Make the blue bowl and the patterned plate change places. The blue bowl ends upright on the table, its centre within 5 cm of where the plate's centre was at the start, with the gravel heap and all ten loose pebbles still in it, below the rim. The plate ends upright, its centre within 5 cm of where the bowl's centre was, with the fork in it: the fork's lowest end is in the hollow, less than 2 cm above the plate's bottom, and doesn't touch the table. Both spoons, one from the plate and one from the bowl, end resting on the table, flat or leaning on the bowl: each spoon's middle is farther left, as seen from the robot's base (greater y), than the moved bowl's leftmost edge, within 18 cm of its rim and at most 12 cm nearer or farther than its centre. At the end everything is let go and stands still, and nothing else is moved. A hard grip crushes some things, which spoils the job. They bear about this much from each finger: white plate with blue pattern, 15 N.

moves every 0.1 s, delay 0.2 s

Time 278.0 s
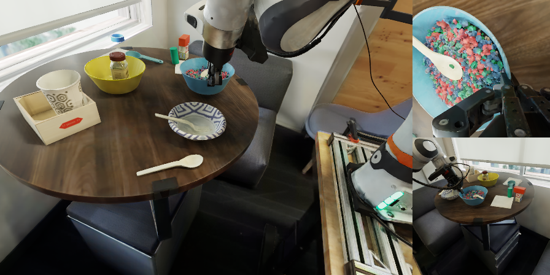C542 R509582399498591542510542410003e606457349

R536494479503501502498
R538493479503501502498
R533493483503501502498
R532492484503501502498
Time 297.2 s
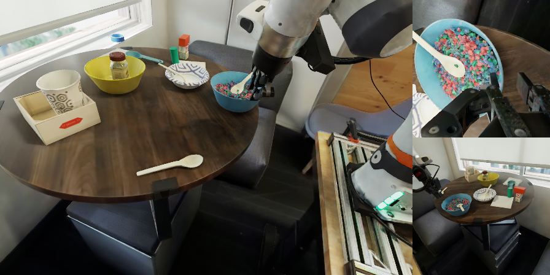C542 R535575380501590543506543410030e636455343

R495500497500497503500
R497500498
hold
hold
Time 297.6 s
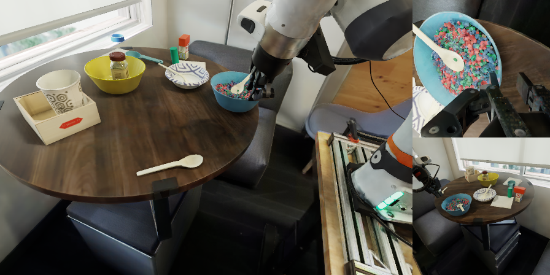C542 R533575379498590544509544410030e637455343

hold
hold
hold
R499504502
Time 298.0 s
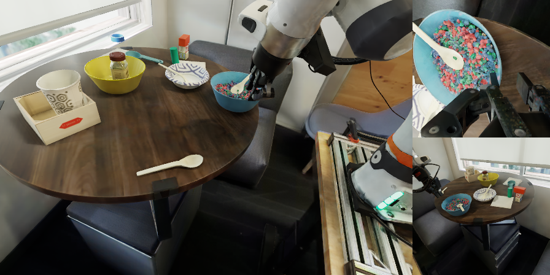C542 R533575379496590543509543410030e638455343

R499508504
R498515508
R497522511
R497527514
R496529516
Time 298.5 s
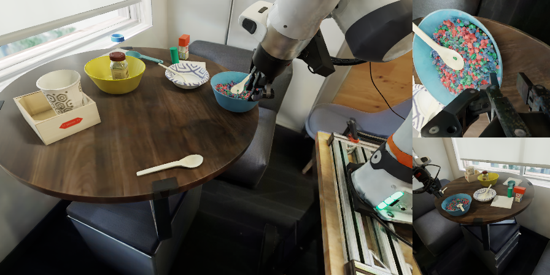C542 R533576380495590543509543410030e637455344

R496523514
R496518512
R496514510
R496509509
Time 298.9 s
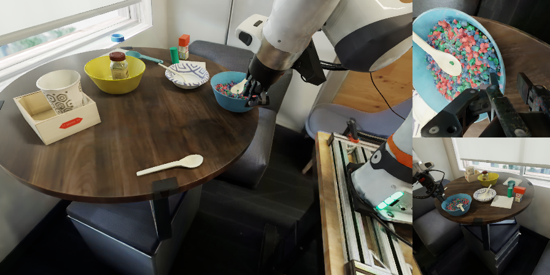C542 R533583382495590543509543410030e632455344

R496507508
R496505508
R496504507
R496503507
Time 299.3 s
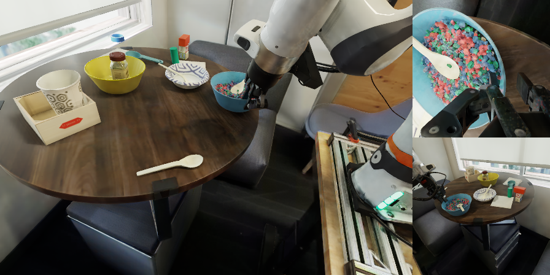C542 R533585383496590543509543410030e629455345

R496503507
R495503506501501500470
R495502504501501500470
R496501501501500500473
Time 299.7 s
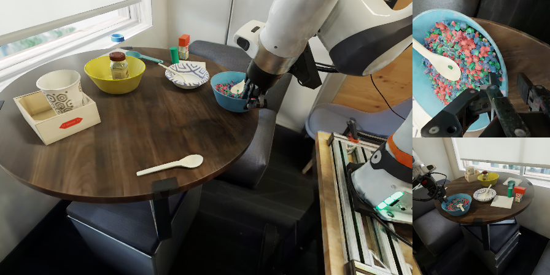C542 R533585384496590543509543410029e628455345

R498500500501500500482
R499499499500500500492
hold
hold
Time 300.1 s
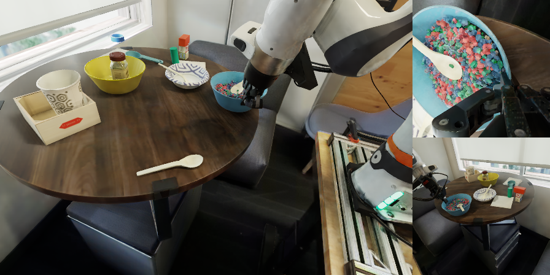C542 R532586385496590543508544410003e626455345

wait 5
R500496500
R500494500
R500488500
R500482500
R500479500
R501477500
R502478501
R502480501
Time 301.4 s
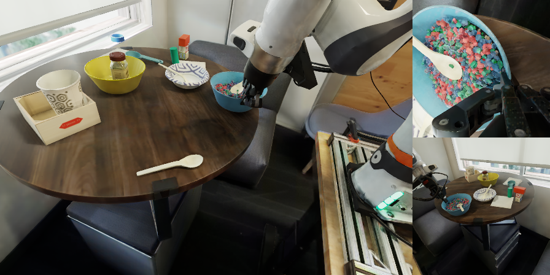C542 R531585385496591542507543410003e626455345

R503482501
R503484501
R503485501
R503485501
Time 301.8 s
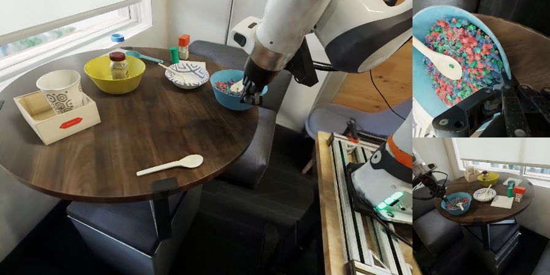C542 R531584385496591542506542410003e628455344

R502486500
R501489499
R500494499
hold
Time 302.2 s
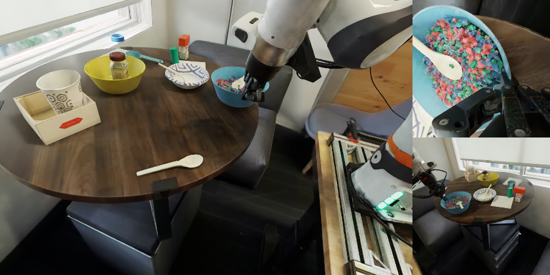C542 R532581385496590543508543410003e630455344

R500502500
R501504500
R501504500
R498504497
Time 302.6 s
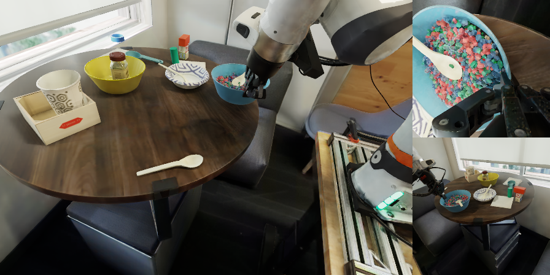C542 R532579385496590543508544410003e632455344

R496504495
R490504487
R484503481
R475502473
R468502468
R471502475
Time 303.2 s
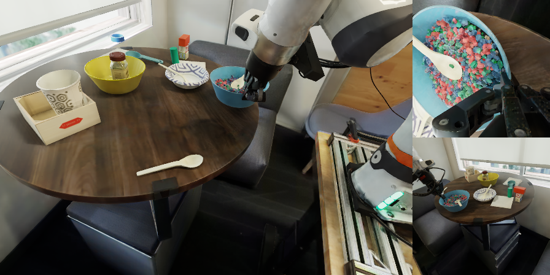C542 R530580381496590542510543410003e631455344

R470503473502503500498
R469504472502503500498
R472504476501504500498
R469504473501504500498
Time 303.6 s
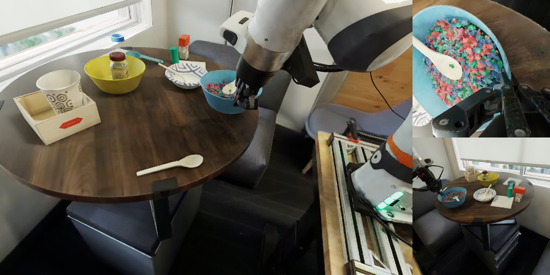C542 R523579372495590543511543410003e625455343

R467504471501504500498
R471504475501504501498
R469505472501503501498
R469505471501504500498
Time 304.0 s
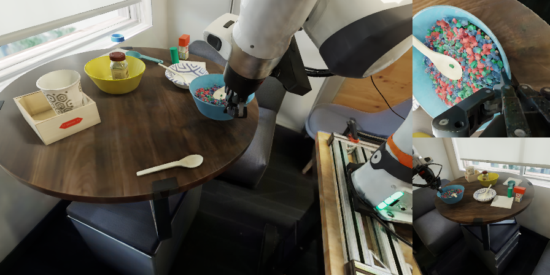C542 R516579363496590543511543410003e619455342

R473505476501504500498
R474506477501504500498
R476506480501504500498
R480506484501504500498
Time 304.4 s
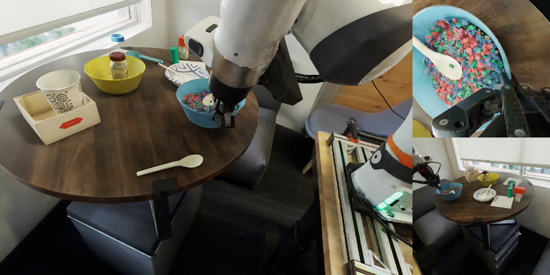C542 R509579354495590543511543410003e612456341

R482510487501504501498
R485512490501504501498
R489512494501504500498
R492514497501504500498
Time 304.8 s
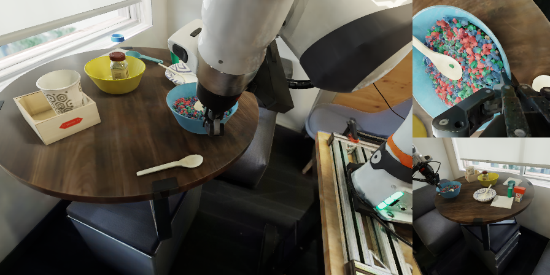C542 R504579349495590542511543410003e607457340

R493514500501504501498
R495515501501504501498
R495514501502503501498
R494514501502503502498
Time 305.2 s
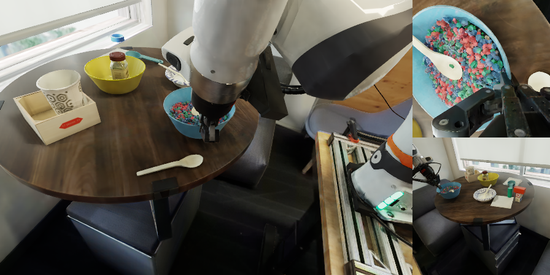C542 R503582347497591542511542410003e604458339

R493514501502502502498
R493512501502502502498
R492510502502502503498
R492508502502502503498
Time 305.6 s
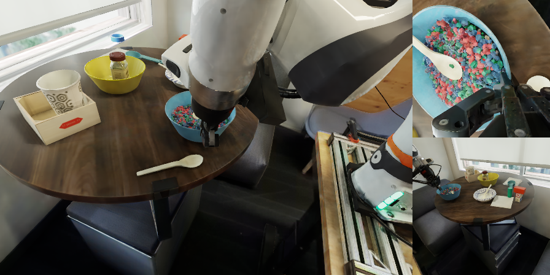C542 R503584347498591542511542410003e602458339

R492506503502501503498
R492506503502501503498
R492506503502501503498
R493506502501501503498
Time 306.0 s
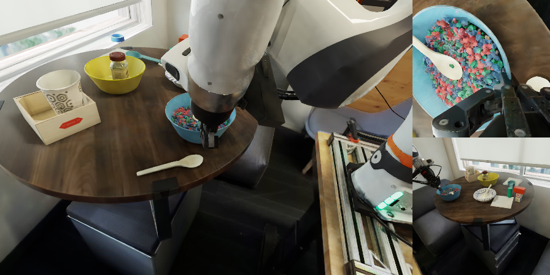C542 R503585347498590543510542410003e601459339

R495505501
R497503501
R499502501
hold
